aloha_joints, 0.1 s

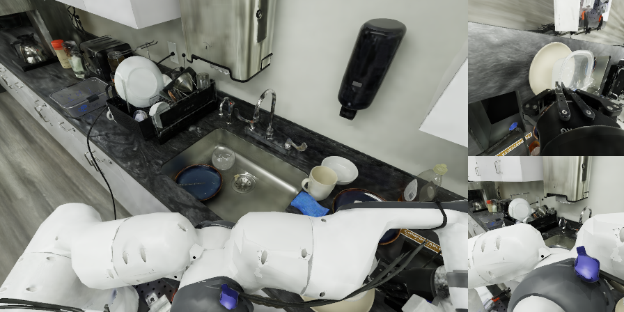R joints -58 68 -25 -26 42 64 -57, 381 -559 118, 9 54 -83, 12 83 55, 5. Camera 35 -391 744, 60 38 -70, 54 -84 0
[-1.008, 1.192, -0.437, -0.450, 0.736, 1.113, -0.990, 0.06]

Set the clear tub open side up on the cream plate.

[-0.939, 1.067, -0.480, -0.736, 0.745, 1.235, -1.014, 0.00]
